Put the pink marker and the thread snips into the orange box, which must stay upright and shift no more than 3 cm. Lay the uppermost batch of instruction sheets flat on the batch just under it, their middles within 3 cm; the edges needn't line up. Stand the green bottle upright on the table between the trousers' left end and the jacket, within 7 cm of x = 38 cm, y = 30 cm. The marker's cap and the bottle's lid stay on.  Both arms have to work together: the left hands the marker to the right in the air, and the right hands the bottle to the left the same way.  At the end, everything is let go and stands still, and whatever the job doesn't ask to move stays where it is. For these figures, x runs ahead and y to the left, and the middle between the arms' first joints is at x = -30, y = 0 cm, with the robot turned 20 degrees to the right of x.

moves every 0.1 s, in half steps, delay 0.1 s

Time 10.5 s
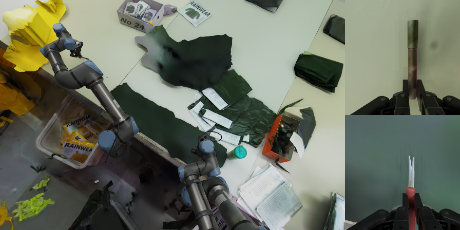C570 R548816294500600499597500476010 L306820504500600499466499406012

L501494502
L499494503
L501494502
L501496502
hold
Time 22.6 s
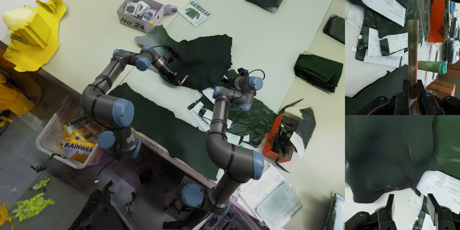C570 R579772412460578549567561458045 L516764402569554452545416469013

R328458489504492528500
R327458476502490529500
R290450461501488535500
R349462462500490526500
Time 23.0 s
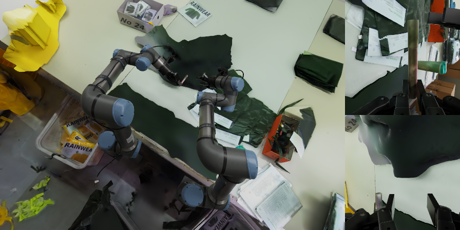C570 R542763410442566548555575464045 L516764402569554452545416469013

R409478472500494514500
R461490487500496507500
R491498496
hold
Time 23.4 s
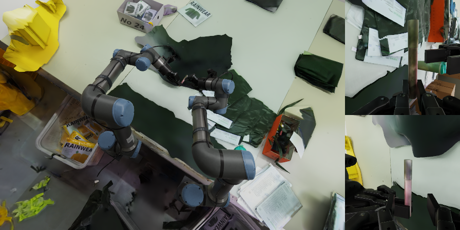C570 R526758406435560546549580466045 L516764402569554452545416469013

hold
hold
hold
hold
hold
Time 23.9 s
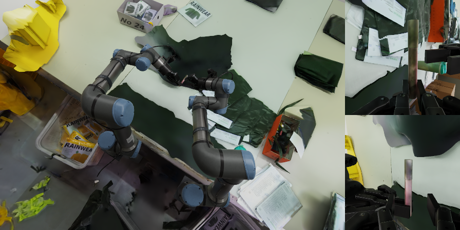C570 R526759406434560545549580466045 L516764402569554452545416469013

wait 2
R493506504500500500495
R487510510500500500495
R487510510500500500495
R489508509
R489510509
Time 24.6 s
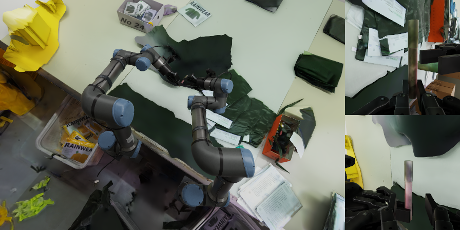C570 R524760407434560545549580465040 L516764402569554452545416469013

R487510510
R489508509
R489508509
R489508509
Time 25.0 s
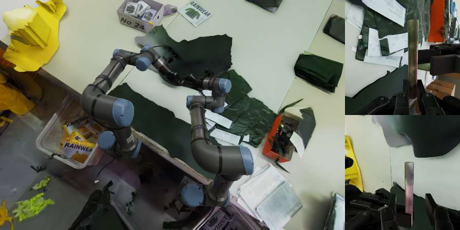C570 R523762409434560545549580465040 L516764402569554452545416469013

R493506507
R494506506
R493506507
R493506507
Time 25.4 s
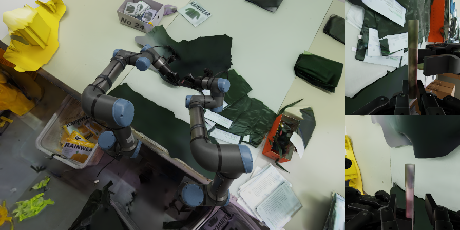C570 R521763410434560545549580465040 L516764402569554452545416469013

R493504504
R495504503
R493504504
R495504503
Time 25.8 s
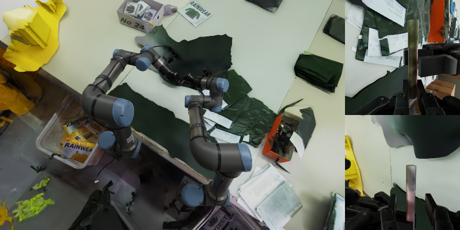C570 R520764411434560545549580466040 L516764402569554452545416469013

R499502503500500500460
R500500500500500500460
R500500500500500500461
R500500500500500500476
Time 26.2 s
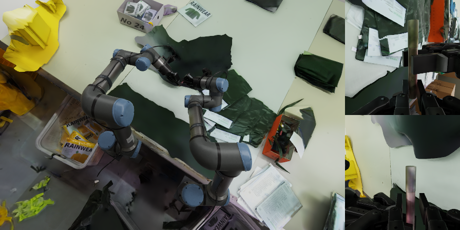C570 R520764411434560545549580466024 L516764402569554452545416469013

R500500500500500500487
R500500500500500500487
R500500500500500500487
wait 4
L500500500500500500540
L500500500500500500540
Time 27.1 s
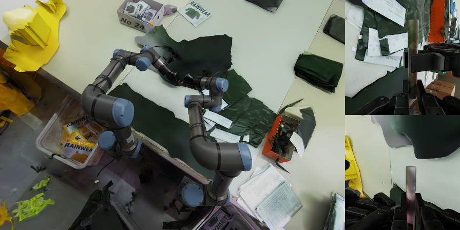C570 R520764411434560545549580466014 L516764402569554452545416469012

L500500500500500500540
L500500500500500500540
R500498500 L500500500500500500540
R500496500 L500500500500500500540
